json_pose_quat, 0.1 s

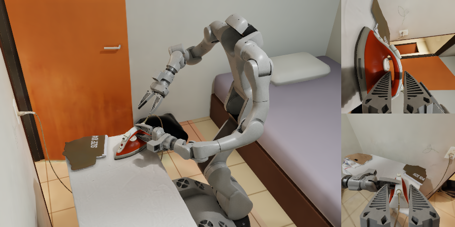R 476 -42 185, 71 44 -55, 52 -85 0, 74. L 537 4 96, 52 -85 -11, -3 -14 99, 43. Camera 892 1483 1237, -28 -78 -56, -94 34 0
{"right": {"position": [0.476, -0.042, 0.185], "rotation": [0.131, -0.847, -0.239, -0.457], "gripper": 0.074}, "left": {"position": [0.537, 0.004, 0.096], "rotation": [0.633, 0.726, 0.164, 0.213], "gripper": 0.043}}

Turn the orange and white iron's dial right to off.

{"right": {"position": [0.482, -0.042, 0.182], "rotation": [0.128, -0.846, -0.240, -0.458], "gripper": 0.075}, "left": {"position": [0.521, 0.024, 0.097], "rotation": [0.635, 0.726, 0.163, 0.210], "gripper": 0.045}}
